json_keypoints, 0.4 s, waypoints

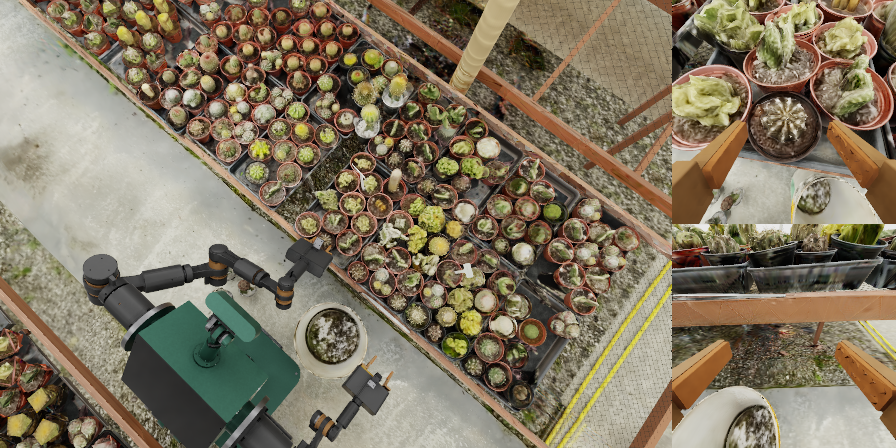R 349 -430 727, 93 -1 -37, -2 -100 -2, 72. L 533 23 803, 68 11 -72, 18 -98 1, 57. Camera 365 -195 2204, 18 16 -97, 66 -75 0
{"right": {"points": [237.4, -428.5, 771.0, 349.9, -383.8, 727.9, 348.1, -475.7, 726.0]}, "left": {"points": [451.1, 9.7, 889.9, 539.5, -14.5, 803.5, 525.8, 61.0, 802.4]}}

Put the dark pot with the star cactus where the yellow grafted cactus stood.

{"right": {"points": [237.4, -428.5, 771.0, 349.9, -383.9, 727.9, 348.1, -475.8, 726.0]}, "left": {"points": [469.1, 13.6, 868.5, 556.2, -6.1, 781.3, 543.7, 61.5, 780.6]}}
